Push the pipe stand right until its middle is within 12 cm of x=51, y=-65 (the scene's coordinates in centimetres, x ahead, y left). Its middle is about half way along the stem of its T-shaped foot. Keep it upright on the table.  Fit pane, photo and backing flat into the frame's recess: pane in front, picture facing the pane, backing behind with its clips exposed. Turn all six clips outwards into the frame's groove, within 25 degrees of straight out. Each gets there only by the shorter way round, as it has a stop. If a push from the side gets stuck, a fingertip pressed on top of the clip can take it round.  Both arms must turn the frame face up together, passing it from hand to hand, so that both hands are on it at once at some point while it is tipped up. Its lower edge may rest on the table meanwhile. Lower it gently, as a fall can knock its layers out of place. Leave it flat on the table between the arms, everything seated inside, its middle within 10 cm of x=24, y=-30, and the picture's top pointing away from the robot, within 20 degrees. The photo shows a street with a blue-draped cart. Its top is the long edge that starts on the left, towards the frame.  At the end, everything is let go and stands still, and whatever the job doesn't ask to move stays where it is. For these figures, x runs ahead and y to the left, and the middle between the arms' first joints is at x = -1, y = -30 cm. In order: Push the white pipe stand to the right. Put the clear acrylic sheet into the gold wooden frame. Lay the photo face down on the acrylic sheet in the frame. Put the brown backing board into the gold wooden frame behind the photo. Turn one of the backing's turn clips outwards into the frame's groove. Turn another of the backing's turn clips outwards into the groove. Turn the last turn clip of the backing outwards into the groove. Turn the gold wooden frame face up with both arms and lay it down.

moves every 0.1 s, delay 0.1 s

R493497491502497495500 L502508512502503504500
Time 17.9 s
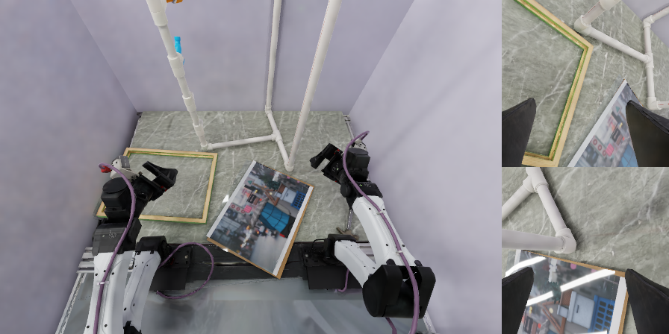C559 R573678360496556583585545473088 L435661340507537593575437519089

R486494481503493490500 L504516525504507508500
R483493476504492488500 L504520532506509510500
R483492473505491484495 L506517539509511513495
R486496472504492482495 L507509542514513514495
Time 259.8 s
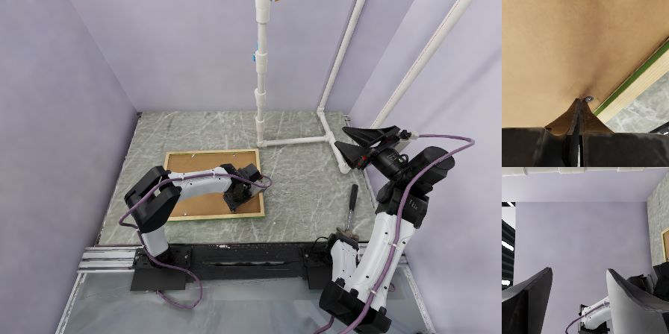C559 R562611342448503585501600498052 L489713328509599505559499419000

L484521483495463507500
L484521482495463507500
L485521482495463506500
L485521482495463506500
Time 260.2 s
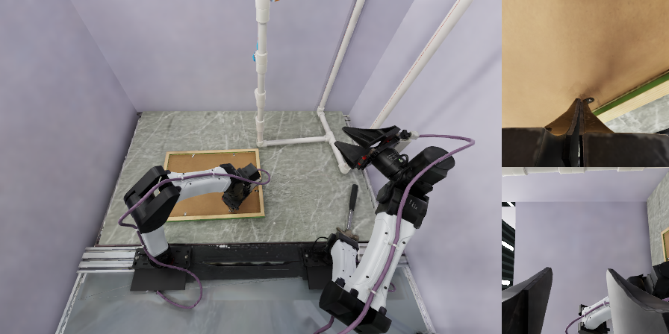C559 R562611342448503585501600498052 L488713329505599510579502439000

L486521481495463506500
L487521481495463505500
L487521481495462505500
L488521480495462504500
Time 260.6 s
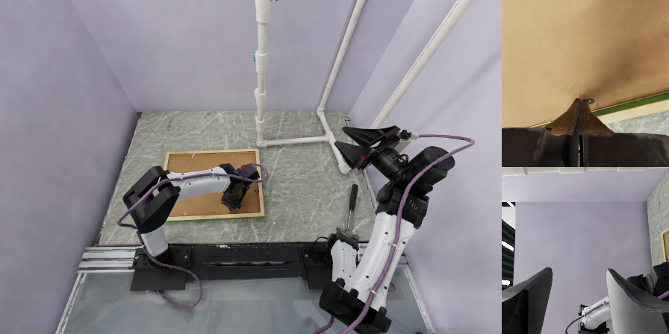C559 R562611342448503585501600498052 L488713329501599513594504465000

L488521481496463505500
L487521483496464505500
L487521483497464505500
L488521483497464505500
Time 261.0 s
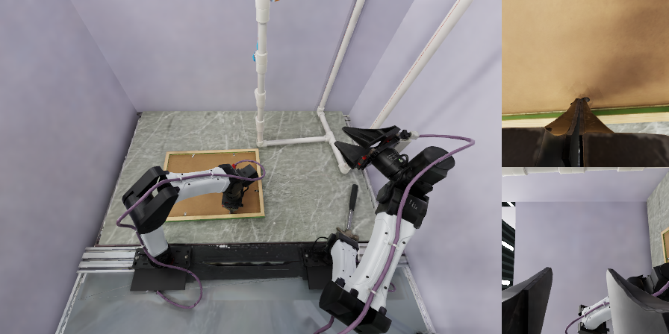C559 R562611342448503585501600498052 L488713328497599514600503494000

L488521484497464505500
L488521485497464505500
L488521485498464505500
L488521486498465505500
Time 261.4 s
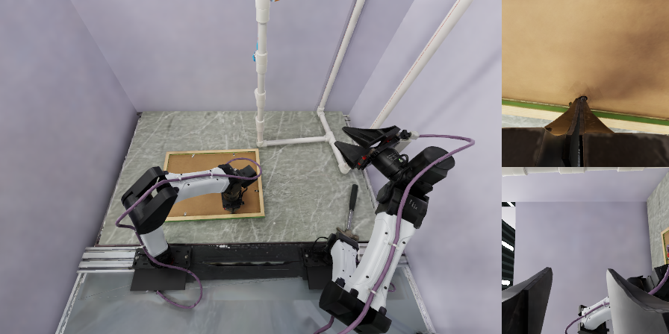C559 R562611342448503585501600498052 L488713327494599514597503524000

L488521486499465506500
L488522486499465506500
L488521487499465506500
L488522487499465505500
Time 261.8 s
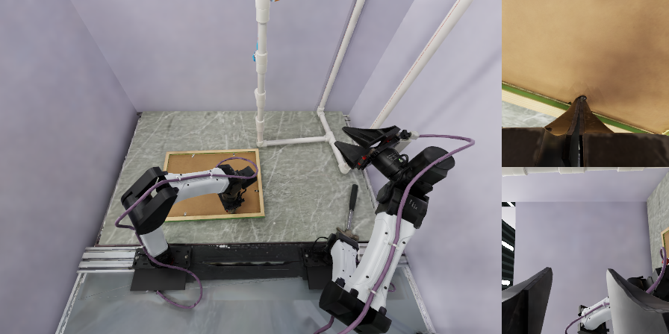C559 R562611342448503585501600498052 L488713327490599513586502552000

L489522487500466505500
L494501494504474500500
L500480501508482495500
L500481501507490496500
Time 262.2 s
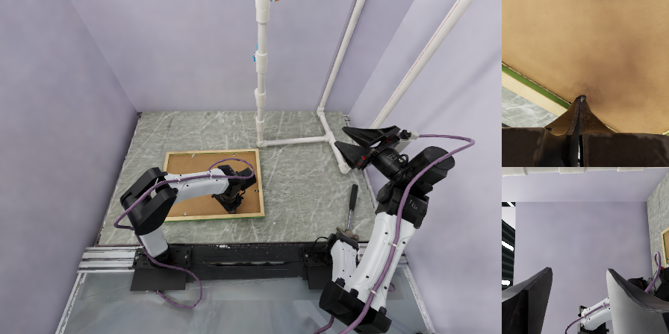C559 R562611342448503585501600498052 L488713327487598512569500572000

L498483502506493497500
L494491503504495500500
L491498501502496502500
L491499501502497503500
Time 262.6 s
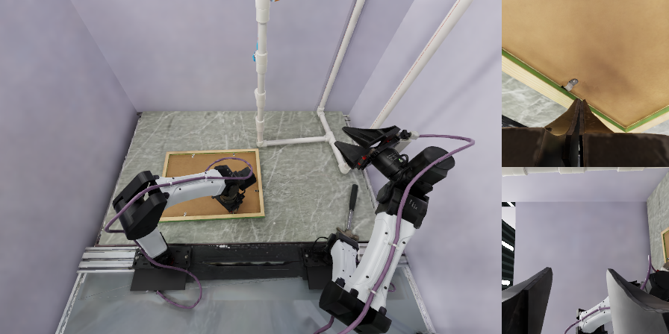C559 R562611342448503585501600498052 L491709327492599515565493575000

L491499501502497503500
L491499501502497503500
L491499501502498503500
L491499500501499503500
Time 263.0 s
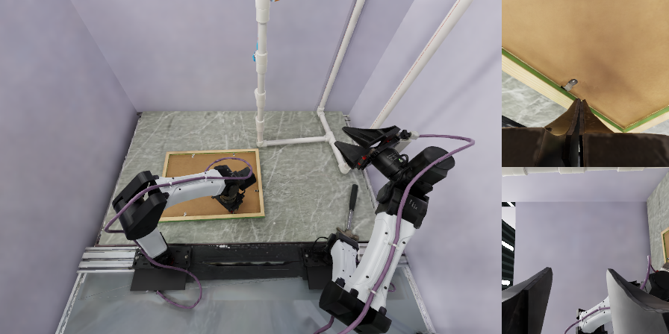C559 R562611342448503585501600498052 L491709327492598516564493577000

L493500499
L494502499
L497502499
L498502500
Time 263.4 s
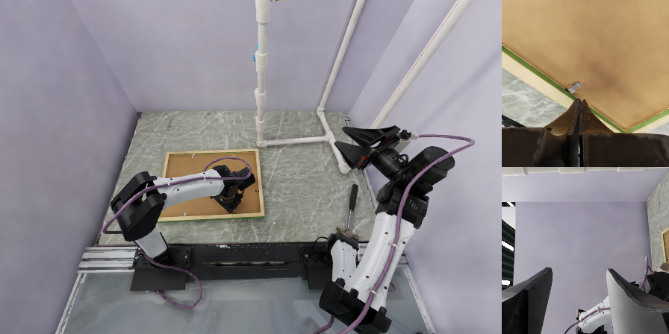C559 R562611342448503585501600498052 L489708327490598517563493577000

hold
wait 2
L512489511504507497514
L522477521508512494507
L532473532510518494509
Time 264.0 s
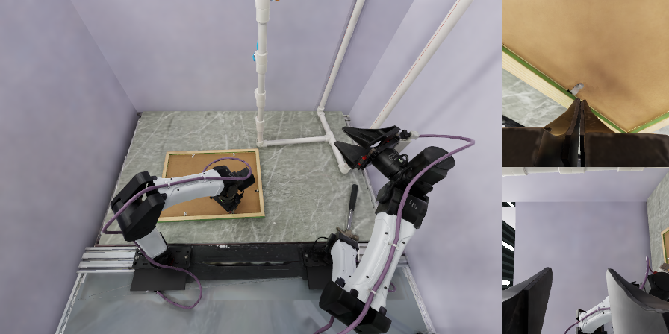C559 R562611342448503585501600498052 L489708327490598517565494576005

L540471541512522494500
L533479536510519497500
L529490536509520501506
L527495538509521503506
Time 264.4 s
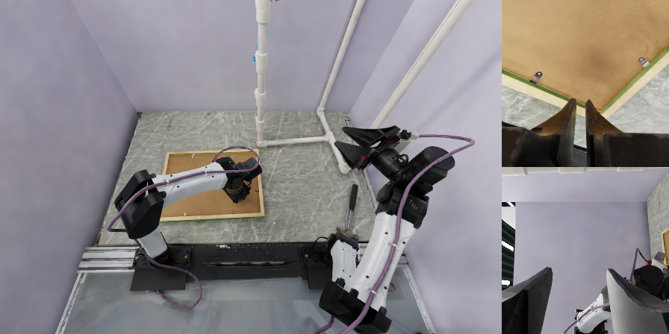C559 R562611342448503585501600498052 L498700335498596527576484563010

L525494535508518502505
L528494540510519502506
L529495542510521503506
L525496537509517502500
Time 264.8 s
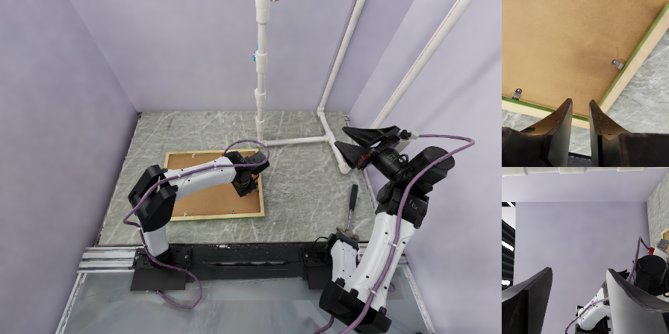C559 R562611342448503585501600498052 L503700341499595531585485550016

L527499542510519503506
L525501542510519504506
L524499539509517503505
L523502538509516503506
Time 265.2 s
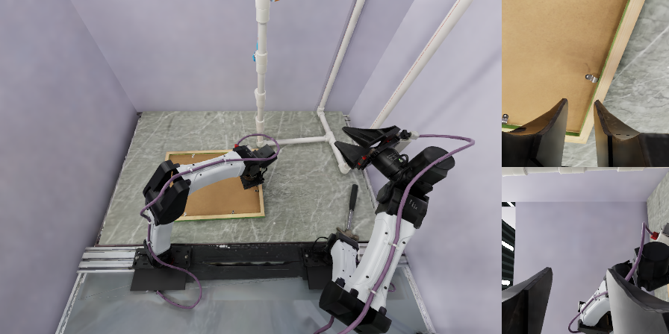C559 R562611342448503585501600498052 L510700351501593537594487532026

L518504534508515504506
L519504535508514503500
L518504533508512502500
L515502528507509501500
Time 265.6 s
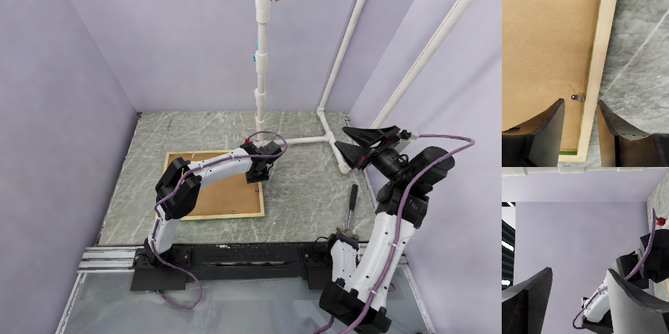C559 R562611342448503585501600498052 L513703357501592540598491518032

L513502524506507500500
L513502522506505500500
L512504522505504500500
L512505521505504500500
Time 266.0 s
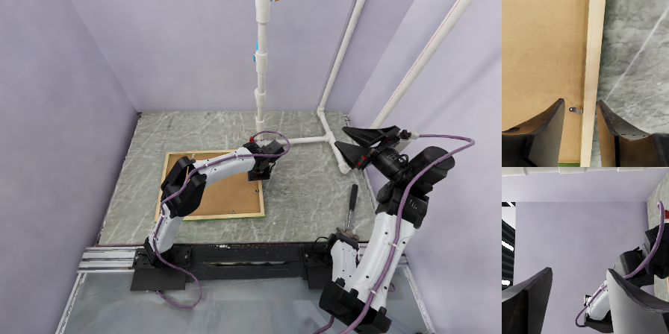C559 R562611342448503585501600498052 L514705360500591541599495511032

L512506520504504499500
L511505520504503499500
L511502519504502498500
L511500518505502497500
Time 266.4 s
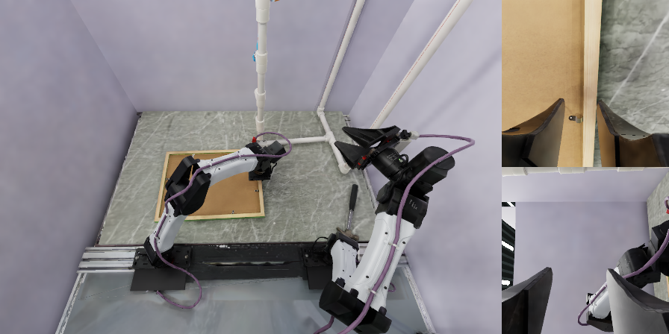C559 R562611342448503585501600498052 L515707361499591541600498508032

L510498516504501497500
L509497516504501497500
L509497515504500497500
L509498515504500497500
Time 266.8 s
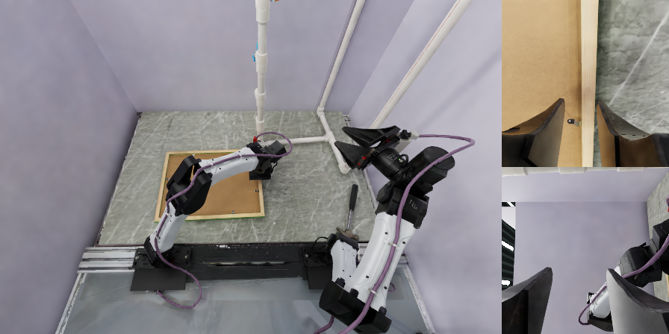C559 R562611342448503585501600498052 L515707362499591542600498507032

L508499513504500497500
L505500509503500498500
L504499505
L502499502
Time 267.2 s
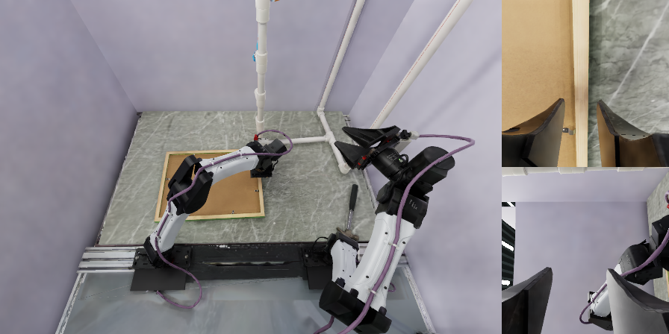C559 R562611342448503585501600498052 L517707365501590544600496507032

hold
hold
hold
hold
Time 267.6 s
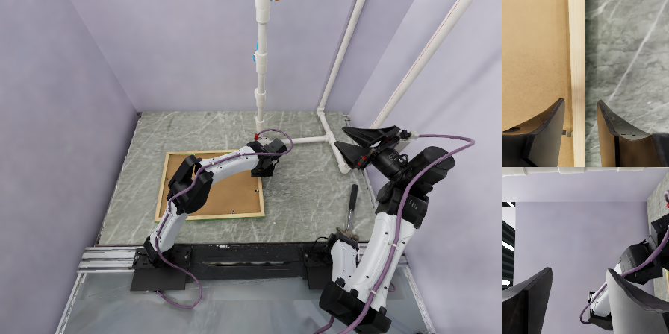C559 R562611342448503585501600498052 L518707366502589545600495506032

L499513497497500502500
L498527496495500504500
L495534492493501505500
L493536487491501506500
L494524487492501504492
L494521486492501503492
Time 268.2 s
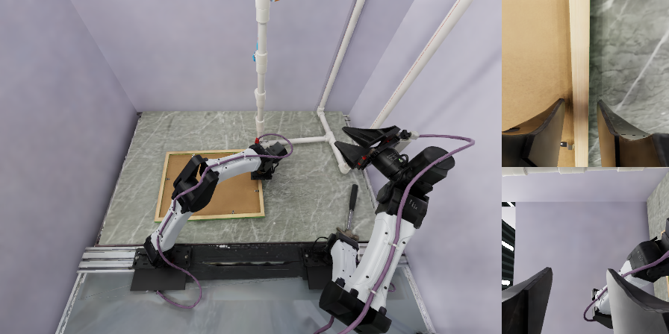C559 R562611342448503585501600498052 L517713365498590543600499506031

L494521487492501503486
L496520487492500502491
L497520487492500502494
L495520487493500502500
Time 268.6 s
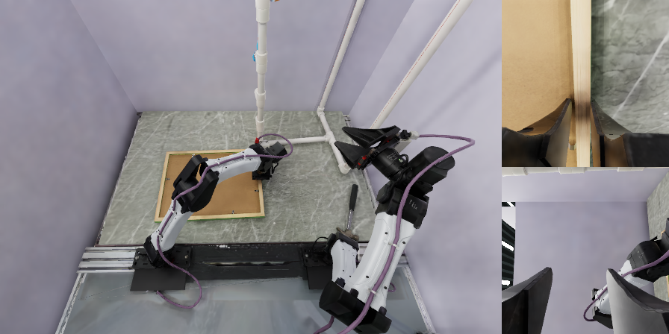C559 R562611342448503585501600498052 L516714365498591542600500506018

L495520487493500502500
L495520487493500502500
L495520486493500502483
L495520487493500503483
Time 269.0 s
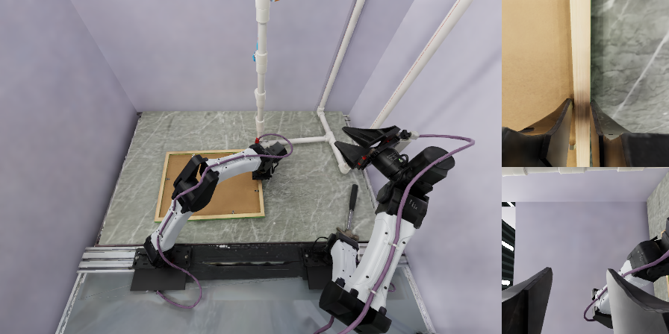C559 R562611342448503585501600498052 L517714365498591542600500506016

L494520487493500503486
L494520487493500503486
L494520487493500503486
L498506490495500500490
L502491494498499497490
L505478497500499495490
L508464496500499491490
L511450495500499488490
L514436494500499485490
L515434495501500484490
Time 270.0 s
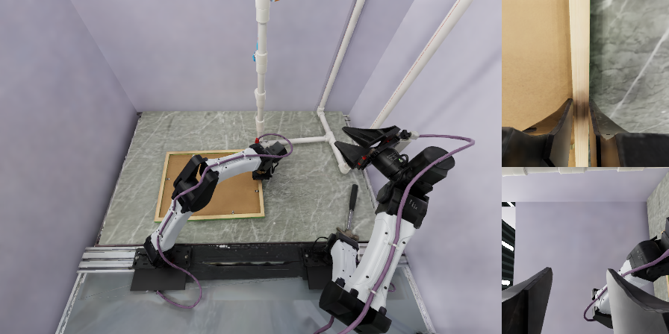C559 R562611342448503585501600498052 L517713365499591541600499506015

L516424495503499482490
L515419495503499481490
L512431497503499484490
L512428496503499483490
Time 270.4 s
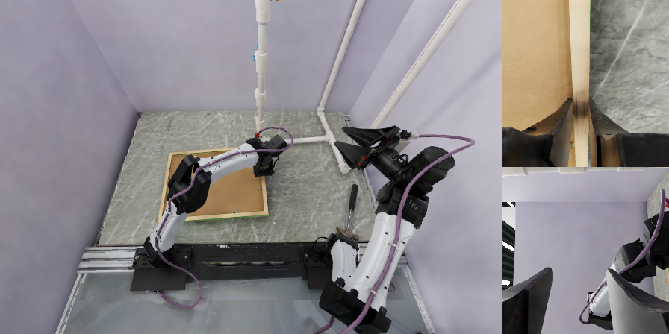C559 R562611342448503585501600498052 L521702364508591540599489506015

L508438497503499486490
L509432495504499484490
L511423494504499482490
L509429494504500484490
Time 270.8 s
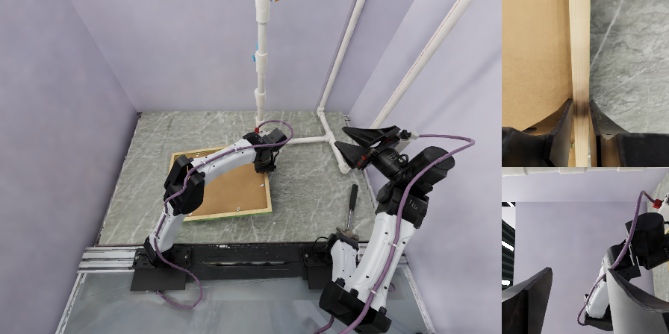C559 R562611342448503585501600498052 L523695364514591540598482507015

L511422494504499482490
L507433494504500484490
L507429493504499483490
L507423492505499481490
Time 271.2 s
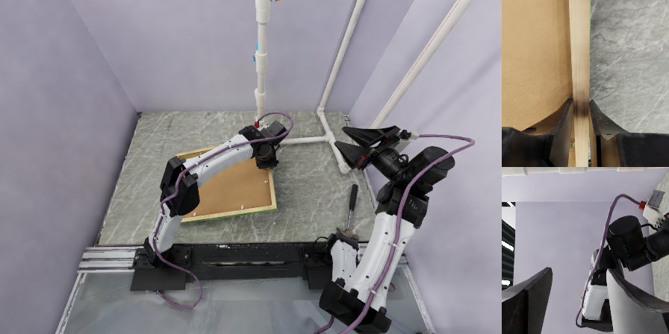C559 R562611342448503585501600498052 L526685363522589540596473507015

L506428493505499482490
L507422492505500480490
L506430492505500482490
L507424492505499480490
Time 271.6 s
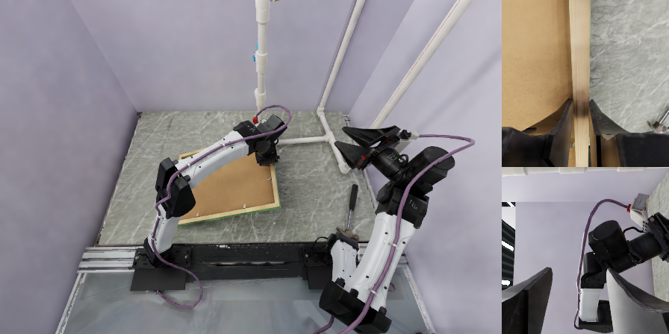C559 R562611342448503585501600498052 L527676362529587540593465507015

L508418490505499478490
L506425491505499480490
L506418489506500478490
L504428490505500480490
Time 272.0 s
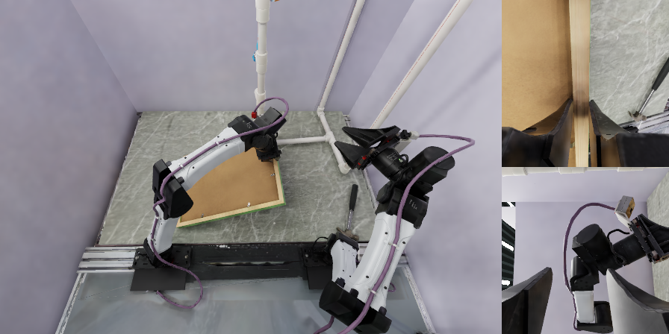C559 R562611342448503585501600498052 L529667361537584541590457508015

L505422488505500478490
L506415487506500475490
L504422488506500477490
L505415486506500475490
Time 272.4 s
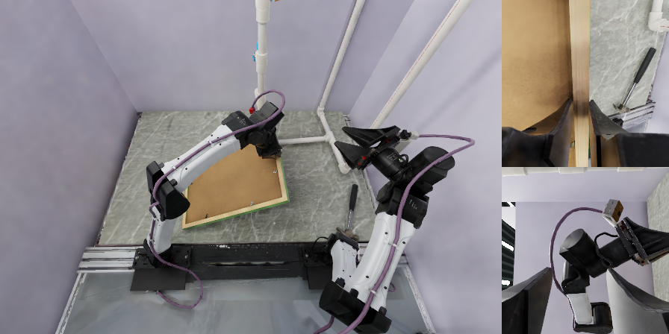C559 R562611342448503585501600498052 L531659360543580541586449508015

L505425489506500478490
L505433491506500480490
L504428488506500477490
L504418485507501473490
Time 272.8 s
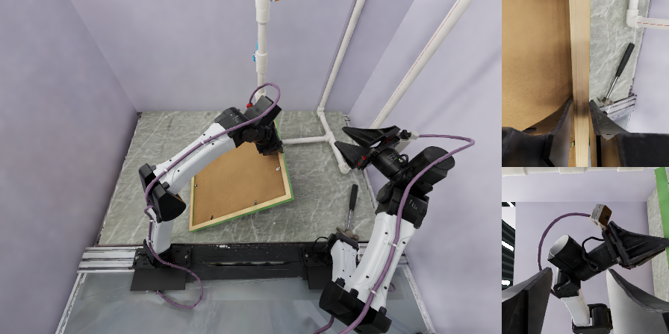C559 R562611342448503585501600498052 L532652359549576542581442509015

L504419485507501473490
L504427487507501476490
L505432488506501477490
L505431486506501474490
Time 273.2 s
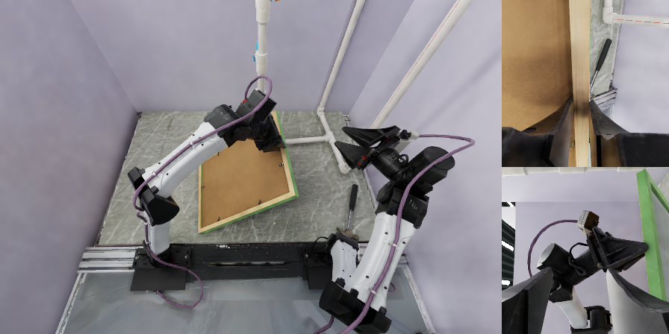C559 R562611342448503585501600498052 L532641357558569543574433509015

L505422483506501469490
L505422483507501470490
L505425485507501472490
L507431488507502475490
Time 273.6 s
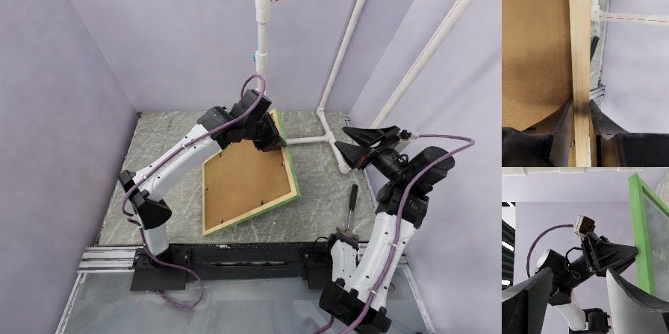C559 R562611342448503585501600498052 L532636355563564544567426510015

L507431484506502471490
L506425480507502466490
L505426480507503467490
L505427482506503470490
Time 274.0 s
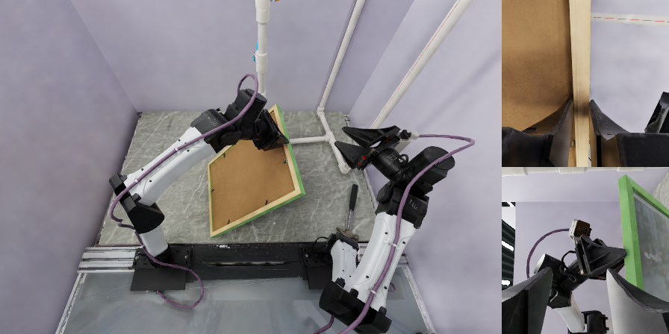C559 R562611342448503585501600498052 L533632353569556546559420509015

R485500498500497500500 L493428485506503470490
R471499497500494500500 L479433486506503470490
R459498496500492501500 L463434485507504469490
R471500499500495501500 L469437486506503473490
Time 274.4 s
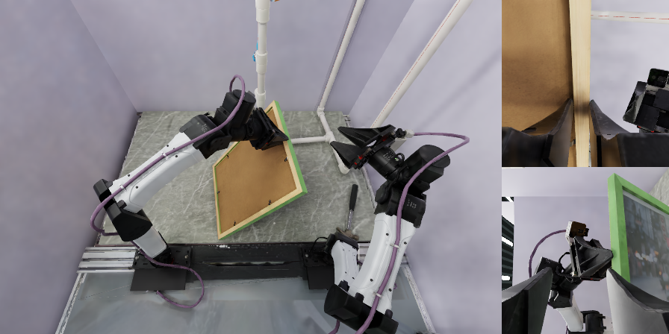C559 R557611341443503582501600498052 L530625352576545547547412509015

R488500502 L482445487505503478490
R487501504499502501500 L483453487505504479490
R475500503498499501500 L474456485506505477490
R462501501498495501500 L460454483506505474490
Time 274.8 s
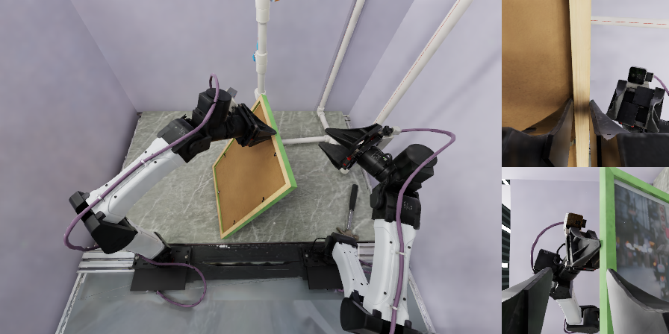C559 R549610339438501579503600500052 L522620352579536549537408509015

R472501503498498501500 L464456484505504477490
R476500507498501501500 L464463485505504479490
R475498508498501501500 L466470486504505479490
R466497506499499501500 L460474485504506478490
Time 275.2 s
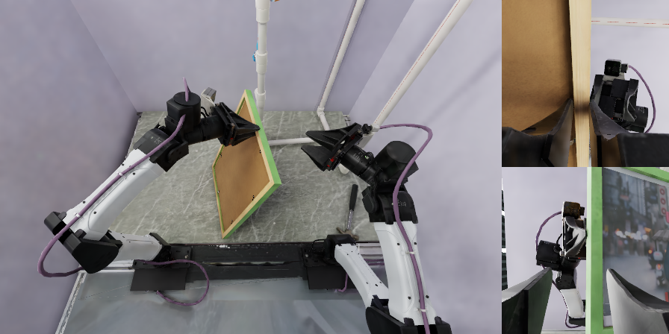C559 R539610337432502573503600499052 L511615352583525551525403507016

R473495504 L466476486504505482490
R473490504502500502500 L474481487503504485490
R472484504504499503500 L480486488502505487490
R466482503504497503500 L480488488502505488490
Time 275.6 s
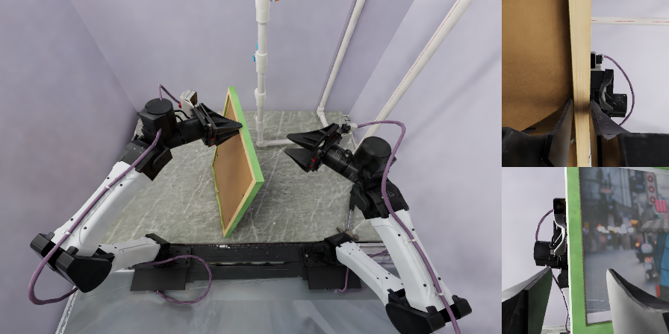C559 R528614338427508568505600494052 L499611351585511551511401504016

R473479500505497504500 L483489488502504490490
R479479503505500504500 L491490489501504492490
R483480502505500504500 L497491491500503494490
R483477498506499505500 L499492492500503495490
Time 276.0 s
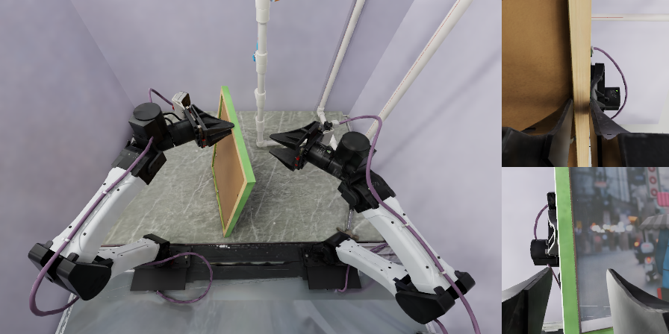C559 R517615338423511563507599492052 L494610350587504549503400502016

R483477497506498505500 L499492492500502496490
R487479500505500505500 L499492492500503496490
R489480500505500505500 L499492492500502496490
R491479500505500505500 L499492492500502496490
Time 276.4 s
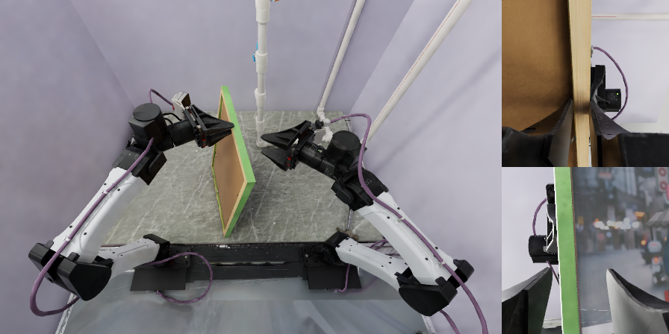C559 R511615338421510561507600493052 L494610350587503549502400502016

R492478499505500505500 L500492492500502497490
R491479499504499505500 L501493493500502498490
R491479498504499505500 L501493495
R494480498504499505500 L501494496
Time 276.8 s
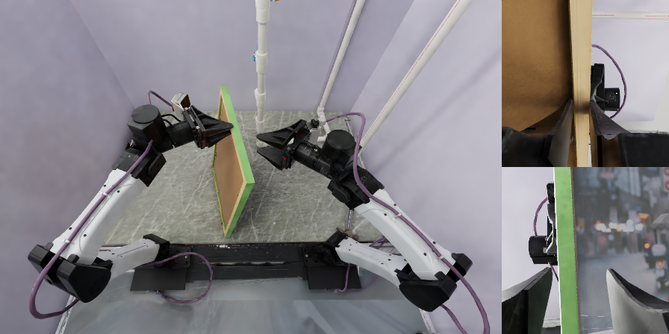C559 R509614338420510560507600494052 L494609349587502548501400503016

R497481498504500505500 L500494496
R500480498504501505500 L500495497
R500480498504501505500 L500495498
R500480498504500505500 L500496499
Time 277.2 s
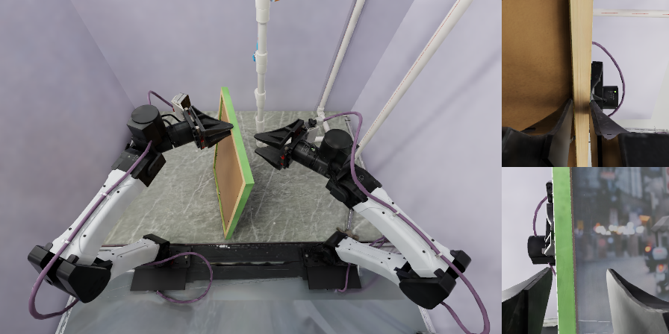C559 R507615338420510559507600494052 L494609348588502547500400504016

R500480498504500505500 L500496500
R500482498504500505500 L499496500
R500488499503500503500 L499496500
R500496499 L499496500
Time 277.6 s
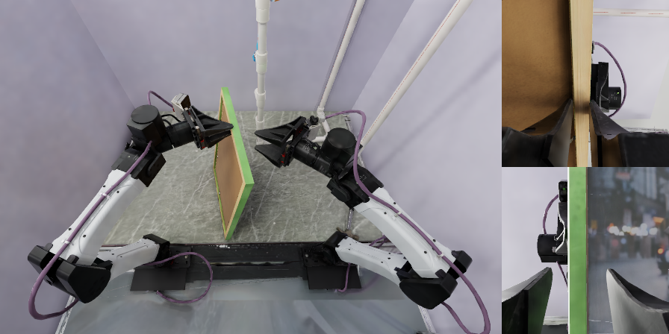C559 R507610337420505560504600497052 L494609348588501547499400504016

L499496500
L499496500
L499497500
L500497500
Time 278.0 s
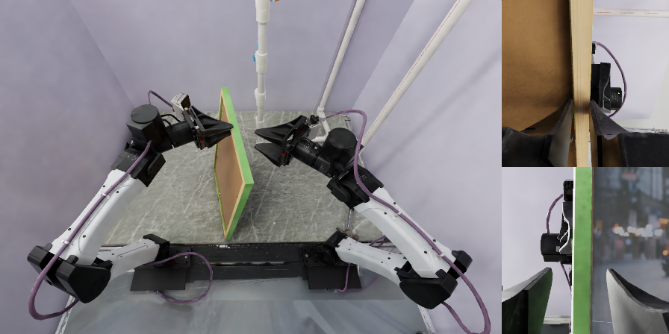C559 R507609337420503560503600498052 L494609348588502547500400505016

L500497500
L500497501
L499497501
L499497501
L500498501
L500498501
L500498501
L500498501
L500498500
L500498500
